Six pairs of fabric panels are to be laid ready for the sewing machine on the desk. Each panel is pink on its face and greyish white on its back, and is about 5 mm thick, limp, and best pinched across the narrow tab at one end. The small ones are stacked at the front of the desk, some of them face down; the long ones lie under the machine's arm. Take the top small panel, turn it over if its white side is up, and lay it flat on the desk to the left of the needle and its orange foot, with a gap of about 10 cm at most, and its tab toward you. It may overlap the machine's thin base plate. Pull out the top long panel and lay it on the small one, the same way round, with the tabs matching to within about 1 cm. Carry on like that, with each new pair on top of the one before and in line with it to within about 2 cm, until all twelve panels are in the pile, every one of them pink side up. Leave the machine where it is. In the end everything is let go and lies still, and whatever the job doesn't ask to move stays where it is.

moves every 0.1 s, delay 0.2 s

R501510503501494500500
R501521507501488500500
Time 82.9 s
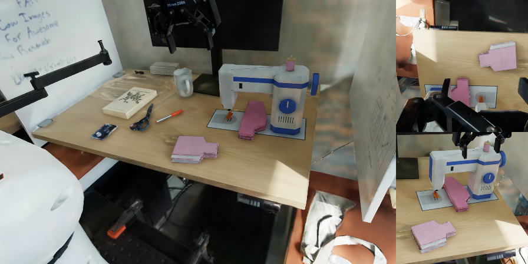C536 R491547390514599502408512537088e430458282

R502534511502481501500
R503543514503476501500
R504547515503474502500
R504548516503473502500
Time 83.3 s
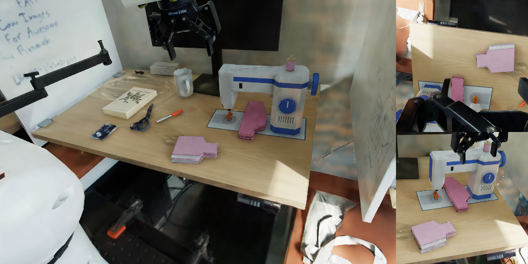C536 R491554392513599505404512524088e432458284

R503548517503472503500
R503547518503472503500
R503547518503472503500
R504547518503472503500
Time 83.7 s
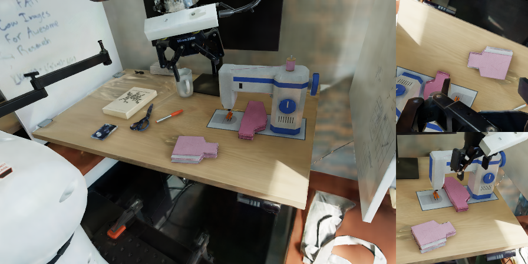C536 R492569396509599510401510497088e438457291

R504547518503472503500
R505547519503472503500
R505548519503472503500
R506547520503472502500
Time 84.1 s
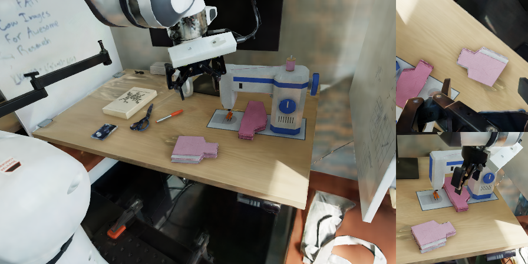C536 R492583400502599514405507469088e444457301

R508547521502473502500
R509547523502473502500
R510547524502472502500
R511548524502472502500
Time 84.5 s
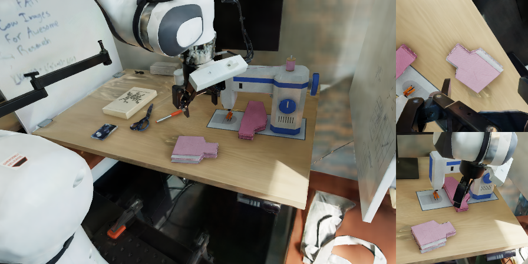C536 R491595403496599515415504448088e448460313

R510548525502472502500
R510549525502472502500
R510549525502472502500
R510549525502473502500
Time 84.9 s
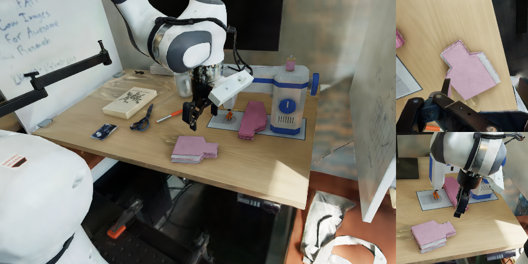C536 R492609407488598513433502426088e453465327

R509549525501473503500
R508548524501473503500
R507535520501481503500
R505532517501483504500
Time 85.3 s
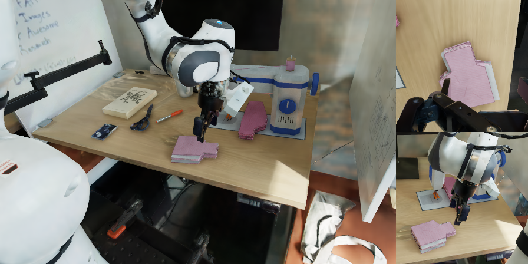C536 R493625412484598509458501409088e460475340

R505527515500485503500
R504524513500485503500
R503520511500487503500
R502518509500491503500
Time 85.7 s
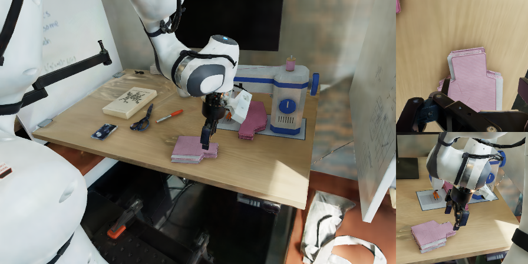C536 R494634415481598506472501404088e465482347

R501515507500494503500
R501512506500496502500
R500510505500496502500
R500509505500497502500
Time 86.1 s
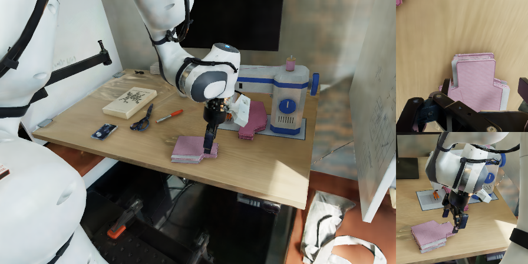C536 R494640417480598504478500402088e467486351

R501508505501497502500
R501509504501497501500
R502506504501497501500
R503504504
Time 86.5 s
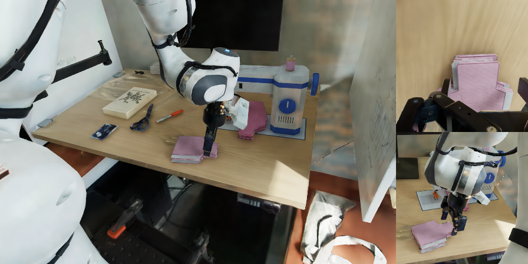C536 R493642417479598504479499402088e468488352

R504502505
R504500505
R504500505
R503500503
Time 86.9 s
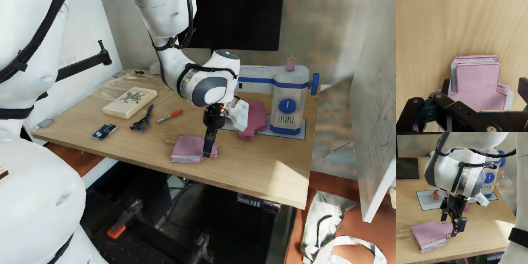C536 R493643417478598503480499402088e468489352

R502500502
hold
hold
hold
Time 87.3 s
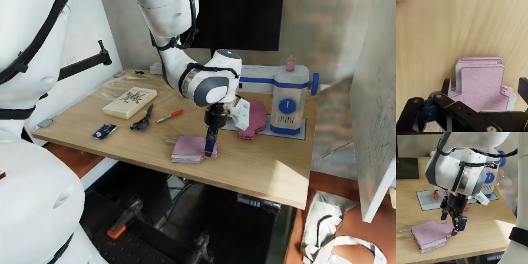C536 R494643418478597504481500402088e469490352

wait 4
R500498501
R501496502
R501496502
R500497501
R499498500
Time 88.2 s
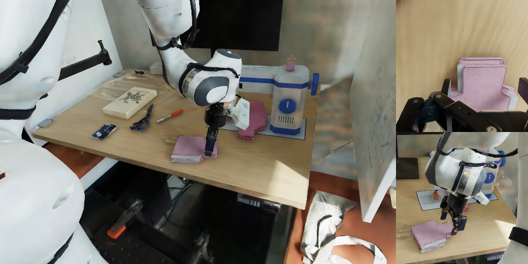C536 R494643419478598505482500402088e469490352

R499498499
R499498499
R499498499
R499498499
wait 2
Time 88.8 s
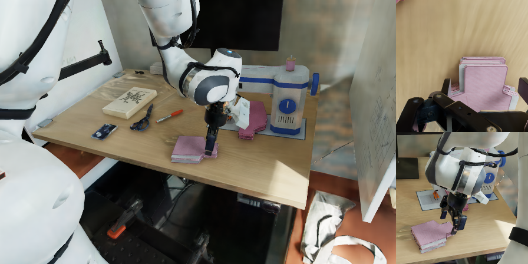C536 R494643419478597504482500402088e469490352

hold
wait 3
R501499499500500500494
R500499499500500500494
R500499500500500500488
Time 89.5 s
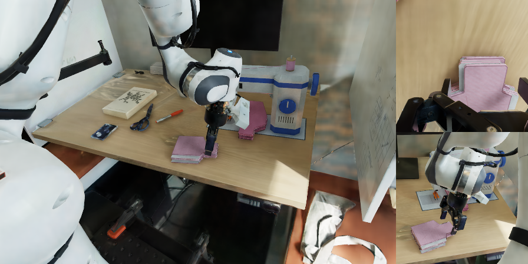C536 R494643419478597504482500402087e469490352

R500499500500500500493
R500499500500500500488
R500499499500500500494
R500500499500500500462
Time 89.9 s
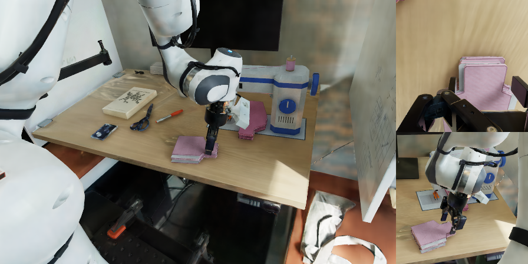C536 R494643419478597504482500402074e469490352

R500500499500500500467
R500500499500500500470
R500500499500500500480
R500501499500500500483
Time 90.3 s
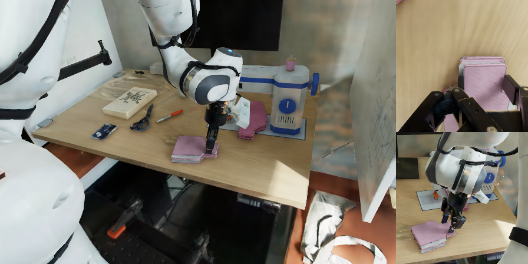C536 R494642419478597504482500402054e469490352

R500501499500500500483
R500501499500500500483
R501501499
R500495499
R499490500
R495476500
R491464501
R482450502
